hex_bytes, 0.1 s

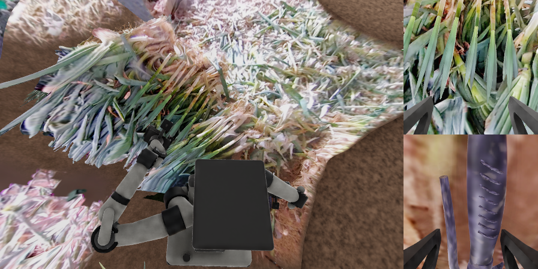R 488 1538 331, 0 100 1, -99 0 14, 59. L -188 894 481, 4 61 79, 84 41 -36, 75. Camera 1558, 0 89 46, 100 0 0

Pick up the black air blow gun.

800800800800800800CEB8008008008008008009F7
